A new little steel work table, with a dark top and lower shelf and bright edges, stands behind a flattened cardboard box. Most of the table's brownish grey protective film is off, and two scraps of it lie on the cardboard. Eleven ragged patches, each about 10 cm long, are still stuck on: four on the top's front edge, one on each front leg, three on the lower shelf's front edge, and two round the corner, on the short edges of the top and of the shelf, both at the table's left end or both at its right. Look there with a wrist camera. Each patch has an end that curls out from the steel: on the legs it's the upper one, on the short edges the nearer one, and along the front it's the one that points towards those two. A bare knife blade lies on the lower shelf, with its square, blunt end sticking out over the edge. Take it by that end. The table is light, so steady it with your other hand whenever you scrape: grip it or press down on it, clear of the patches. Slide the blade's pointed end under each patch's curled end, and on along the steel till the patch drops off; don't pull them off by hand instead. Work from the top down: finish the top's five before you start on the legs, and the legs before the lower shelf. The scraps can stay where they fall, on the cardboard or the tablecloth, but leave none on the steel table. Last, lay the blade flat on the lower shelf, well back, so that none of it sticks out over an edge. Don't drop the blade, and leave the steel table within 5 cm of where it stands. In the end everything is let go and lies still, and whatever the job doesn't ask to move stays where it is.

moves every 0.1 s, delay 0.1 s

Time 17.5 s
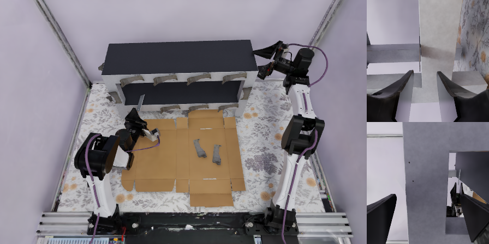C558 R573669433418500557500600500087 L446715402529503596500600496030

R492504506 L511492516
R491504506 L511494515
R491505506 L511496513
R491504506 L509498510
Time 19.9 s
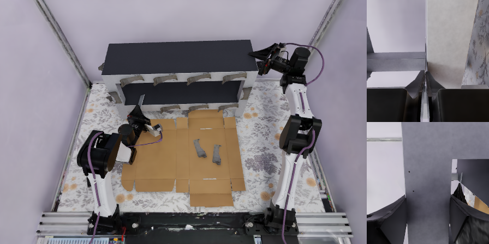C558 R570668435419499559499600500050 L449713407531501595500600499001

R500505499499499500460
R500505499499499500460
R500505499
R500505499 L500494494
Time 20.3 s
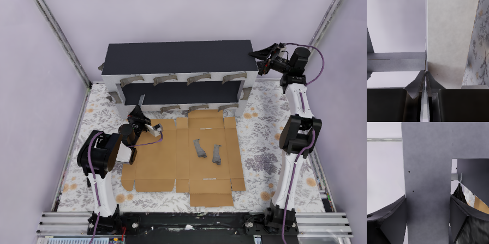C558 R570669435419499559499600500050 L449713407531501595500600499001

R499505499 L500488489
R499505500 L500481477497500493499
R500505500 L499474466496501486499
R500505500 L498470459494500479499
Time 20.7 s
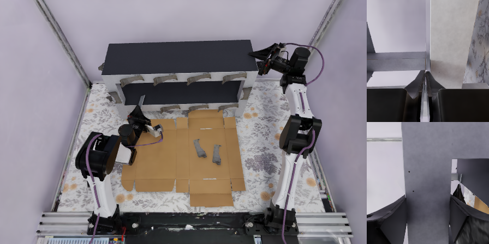C558 R570669435419499559499600500050 L450711404531503595501600497001

R500505500 L498472458493500474499
R500505500 L498479458490500472499
R500505500 L498486458488500471499
R500505500 L494490462487500471499
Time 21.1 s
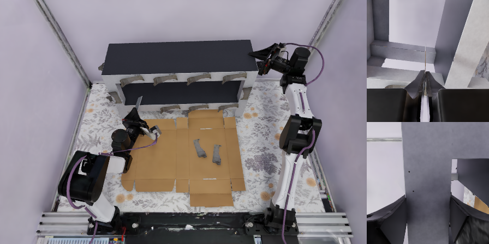C558 R570669435419499559499600500050 L449698393532498595521598495001

R500505500 L490493466486500471499
R500505500 L482496477485501471499
R500505500 L476499484484501471499
R499505500 L469502491483501470499
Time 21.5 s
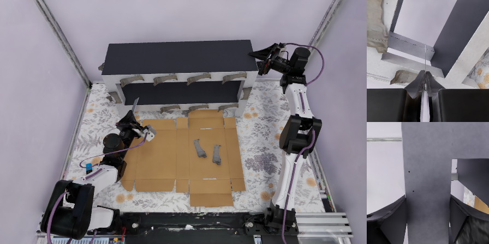C558 R570669435419499559499600500050 L447689384531496595544589489001

R499505500 L469500495484503470499
R500505500 L473491497486504470499
R500505500 L475484498488505470499
R500505500 L477481497489506469499
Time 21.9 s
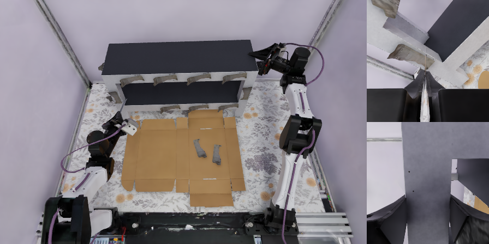C558 R570669435419499559499600500050 L434688383528501596565573480001

R500505500 L477481496489506469499
R500505500 L477483495489506469499
R500505500 L478483495489506469499
R499505500 L478483495490506469499
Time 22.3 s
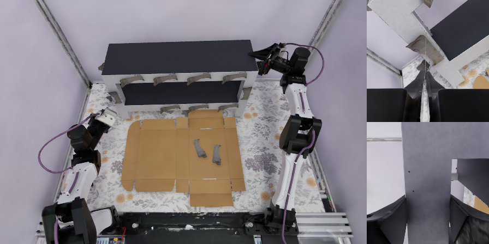C558 R570669435419499559499600500050 L424681384528501596582552475001

R499505500 L478483495489506469499
R500505500 L479486498488505469499
R500505500 L481489499488505469499
R500505500 L489494499490505476499
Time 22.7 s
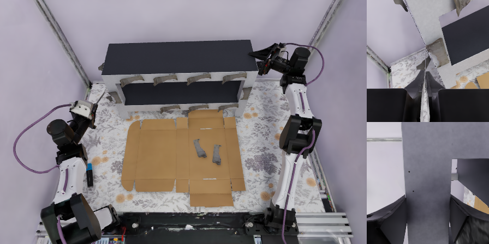C558 R570669435419499559499600500050 L415673384529499596592528472001

R500505500 L494495503491505477499
R500505500 L498495506491504479499
R500505500 L497492508492503480499
R500505500 L496493508493502482499
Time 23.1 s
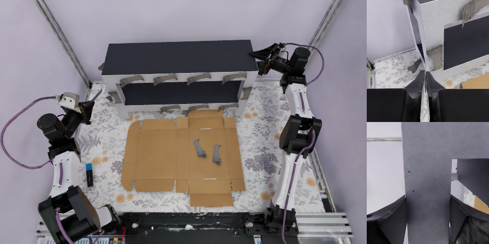C558 R570669435419499559499600500050 L412671386532500595594508468001

R500505500 L496495506494501484499
R500505500 L497497506494501486499
R499505500 L497497505495500487499
R499505500 L497496505495500488499
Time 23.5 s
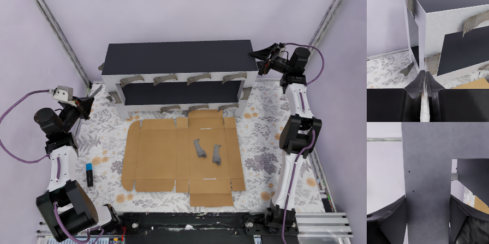C558 R570669435419499559499600500050 L412669389533500594594495467001

R500505500 L497496506496500488499
R500505500 L497497504496500491499
R500505500 L497499502497500493499
R500505500 L497500500498500495499
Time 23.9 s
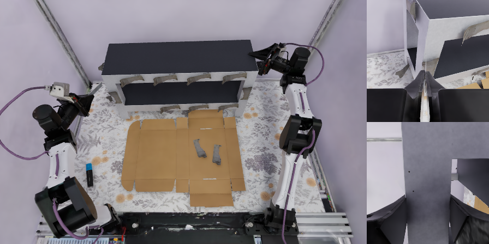C558 R570669435419499559499600500050 L412667390533501594593486467001

R500505500 L497500500499500497499
R500505500 L497500500
R500505500 L497500500
R500505500 L497500500
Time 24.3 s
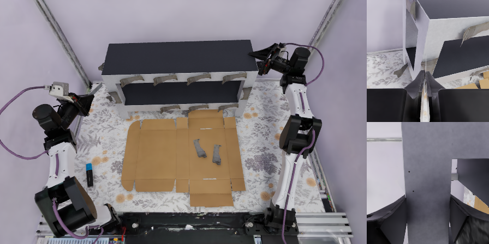C558 R570669435419499559499600500050 L412667390533501594593484467001

R500505500 L498499499
R499505500 L498499499
R500505500
R500505500
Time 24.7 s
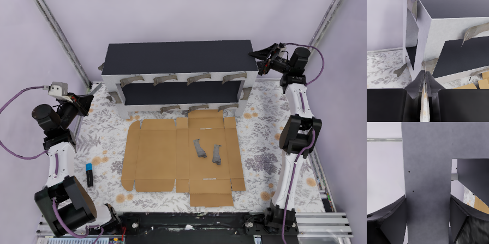C558 R570668435419499559499600500050 L411668390533501594593482468001

R500505500
R500505500
R499505500 L503497510
R500505500 L505495520501500501499
R499505500 L507496532
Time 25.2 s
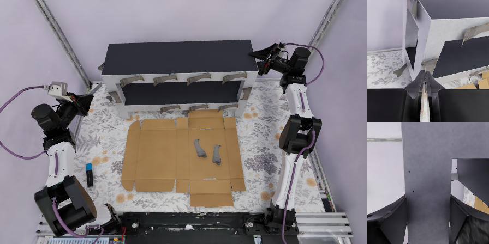C558 R570668435419499559499600500050 L411667391533501594593483467001

R500505500 L509500538501500501499
R500505500 L508503543
R500505500 L505504545
R500505500 L503502544
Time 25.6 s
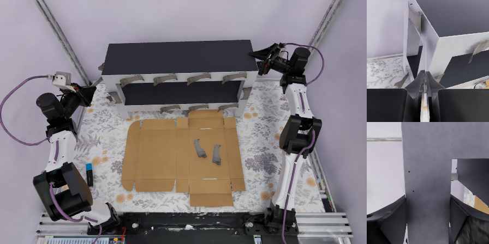C558 R570668435419499559499600500050 L412667402535501594592482466001

R500505500 L504501539
R500505500 L504499527
R500504500 L504496519501498499499
R500505500 L503495515500498497499
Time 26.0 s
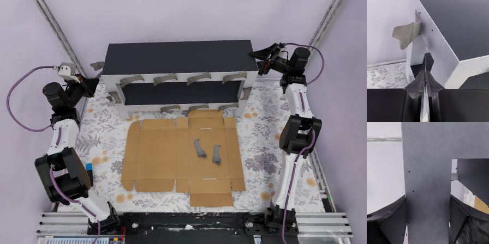C558 R570668435419499559499600500050 L412669413534501594592482466001

R500505500 L502494516499499493499
R499505500 L502498517497499489499
R500505500 L502503513493499483499
R500505500 L501504509491499478499
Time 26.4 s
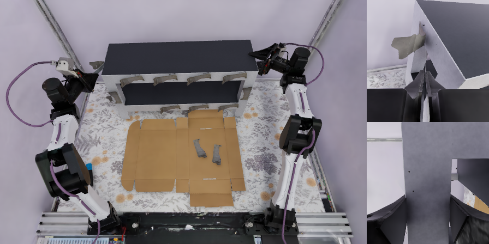C558 R570668435419499559499600500050 L411666417534499594592477467001

R500504500 L500503506490499475499
R499505500 L498502505490499473499
R499504500 L499502505489499472499
R500505500 L498502505489499471499
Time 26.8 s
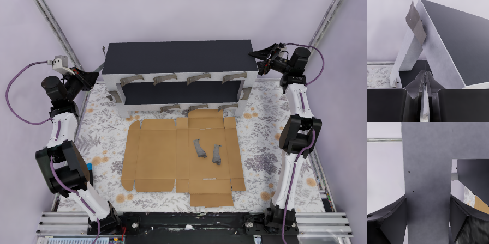C558 R570668435419499559498600499050 L411666419533500594584455470001

R500505500 L498502506493499481499
R500504500 L497503507496499490499
R500504500 L496504508502499504499
R500505500 L495504509505500514499
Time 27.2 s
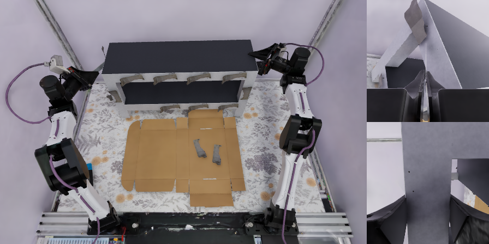C558 R570668435419499559498600499050 L410666420534501594575439473001

R500504499 L496504508505499514499
R500504499 L496504507505499512499
R499505499 L496504505503498508499
R499504499 L496504505502497506499
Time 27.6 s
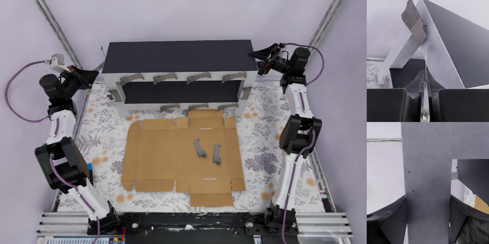C558 R570668435419499559498600499050 L410666421536500593578446470001

R499504499 L497504505502497504499
R500504499 L497504505501497504499
R500504499 L497504505501497503499
R500504499 L497504505501497502499
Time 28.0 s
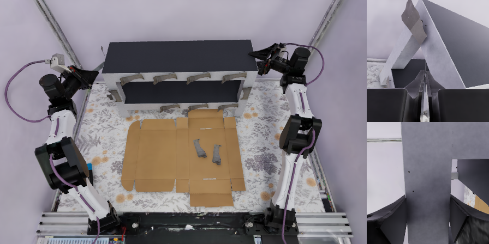C558 R570668435419499559498600499050 L410666421537500593580448469001

R500504499 L496504505500497501499
R500504499 L496503504500497500499
R499504499 L495503503499497500499
R499504499 L496503502499497499499
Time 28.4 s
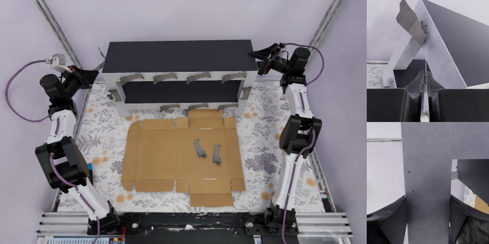C558 R570668435419499559498600499050 L410667421537499593581451468001

R499504499 L496503502499497499499
R500504499 L497503501
R500504499 L497503500
R500504499 L497503500
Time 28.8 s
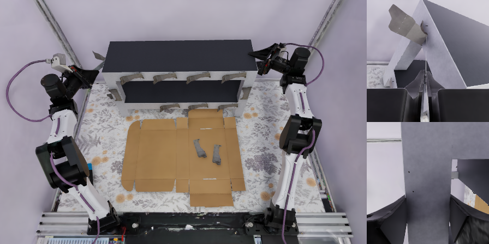C558 R570668435419499559498600499050 L409667422534499594582451470001

R499504499 L502502498
R499504499 L508497494500505500499
R499504499 L510494492500507500499
R499504499 L510494493500506500499
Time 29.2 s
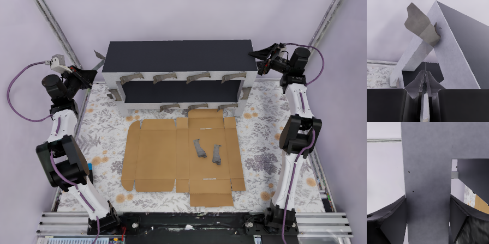C558 R570668435419499559498600499050 L407669424529501596583450475001

R500504499 L509494493501506500499
R500504499 L507493494501504500499
R500504499 L505492495501503500499
R499504499 L502492496
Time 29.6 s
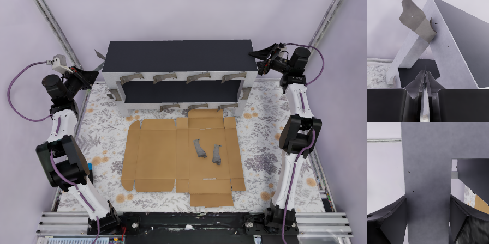C558 R570668435419499559498600499050 L408669423533501594582449472001

R499504499 L501492497
R499504499 L500493498
R500504499 L499494499
R500504499 L499497500
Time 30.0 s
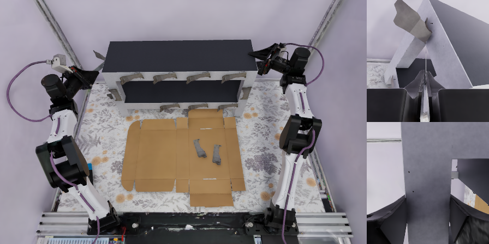C558 R570668435419499559498600499050 L409668422534501594581450471001

R500504499
R499504499
R500504499
R500504499
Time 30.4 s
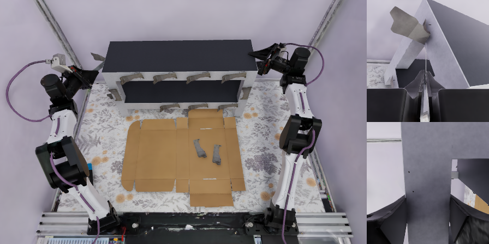C558 R570668435419499559498600499050 L409667422534500594581450471001

R500504499
R499504499
R499504499 L500501495503500507499
R499504499 L501501490505500513499
R500504499 L502501485507500518499
R500504499 L503501484508501520499
R500504499 L502501486508501520499
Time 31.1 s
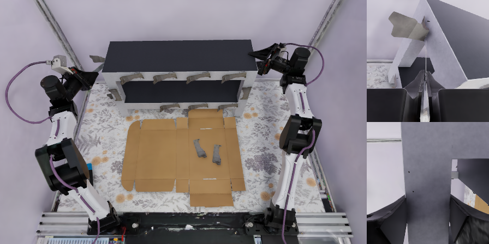C558 R570668435419499559498600499050 L410667419534501594585457470001

R499504499 L500503492506501516499
R499504499 L500506493505501515499
R499504499 L501507492505501514499
R500504499 L502507489505501515499
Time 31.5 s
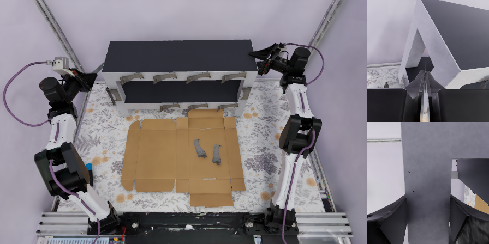C558 R570668435419499559498600499050 L410666417534500594590470468001

R500504499 L503505489505501515499
R500504499 L502502493505502512499
R499504499 L502503496504502509499
R499504499 L502506498502502506499
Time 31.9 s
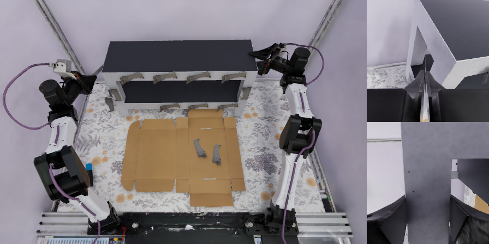C558 R570668435419499559498600499050 L410666414534500594592480467001

R499504499 L501507498501501504499
R500504499 L501507499501501503499
R500504499 L501507499501501503499
R500504499 L501506499
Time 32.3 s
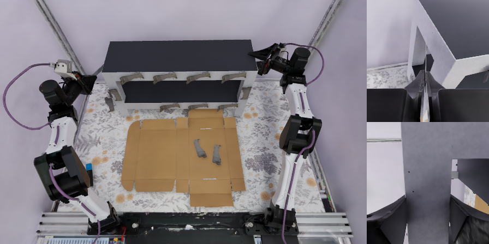C558 R570668435419499559498600499050 L410666414534500594592482466001

R499504499 L501503499
R499504499
R499504499
R500504499
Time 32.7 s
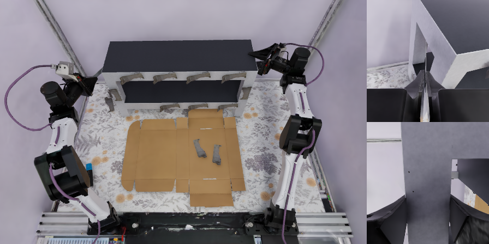C558 R570668435419499559498600499050 L410668414535500594592484465001

R500504499
R500504499
R500504499
R499504499 L495501487502502504499
R499504499 L490501473504504508499
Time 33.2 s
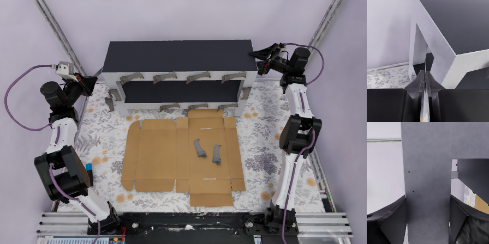C558 R570668435419499559498600499050 L410668414535500594592485465001

R499504499 L488500461507507515499
R500504499 L490495456510509520499
R500504499 L497493457512512523499
R500504499 L502496458512513524499
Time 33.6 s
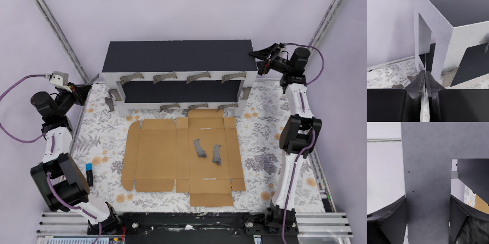C558 R570668435419499559498600499050 L405668402539499592592497461001

R499504499 L503500471509511518499
R499504499 L509503480507511515499
R499504499 L516504487505512512499
R500504499 L518506498502516509499
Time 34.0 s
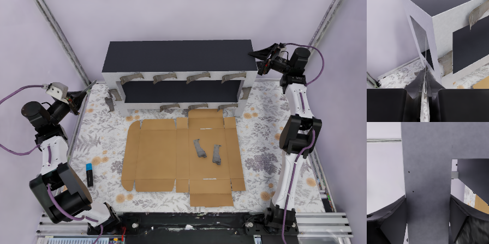C558 R570668435419499559498600499050 L406666393548498588587518454001

R500504499 L516504506501518505499
R500504499 L513503513499519503499
R500504499 L510505517498517501499
R499504499 L509507516497514500499
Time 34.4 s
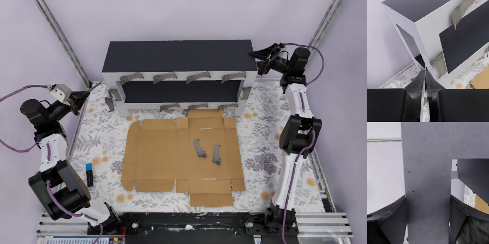C558 R570668435419499559498600499050 L409666393560498580577527442001

R499504499 L509507513496512499499
R499504499 L509505513496512499499
R500504499 L509506514496512498499
R500504499 L509508514495512498499
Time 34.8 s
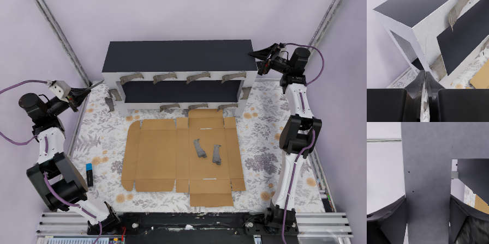C558 R570668435419499559498600499050 L410665395568499573570529435001

R500504499 L508510511494509497499
R499504499 L507508509495506497499
R499504499 L506507506495503497499
R499504499 L505507507495502497499
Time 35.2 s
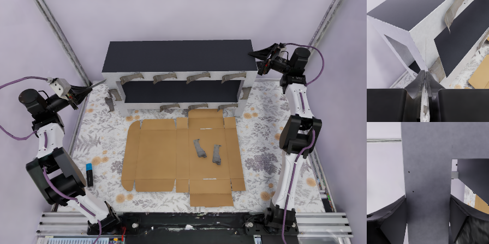C558 R570668435419499559498600499050 L411666397573500568565529430001

R500504499 L505507507495502496499
R500504499 L505507507495502496499
R500504499 L504507506495502497499
R500504499 L501505505496501497499
